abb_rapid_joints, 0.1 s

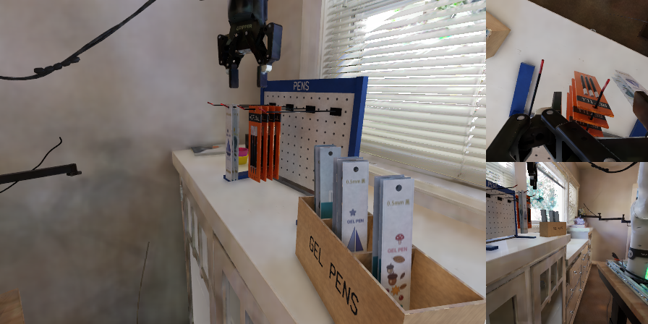R joints -17 -3 10 -97 -2 93 -10, 537 -74 277, -3 -3 -100, -7 100 -2, 70. Camera 163 -463 272, 66 70 -27, 73 -68 0
MoveAbsJ [-17.1,-2.7,10.2,-96.7,-1.9,93.2,-10.2], vmax, fine, tool0;
g_MoveTo 70.2;

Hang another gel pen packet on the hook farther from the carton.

MoveAbsJ [-18.7,-5.4,7.7,-99.9,-2.8,92.3,-22.4], vmax, fine, tool0;
g_MoveTo 69.7;
